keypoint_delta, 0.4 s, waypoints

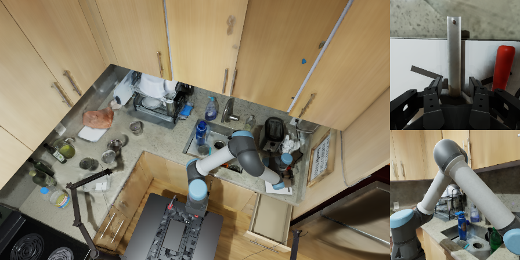R 618 1668 666, 0 100 0, 6 0 100, 42. Camera 1876, 0 84 54, 100 0 0

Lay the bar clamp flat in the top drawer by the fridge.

R500506499501500540496500460
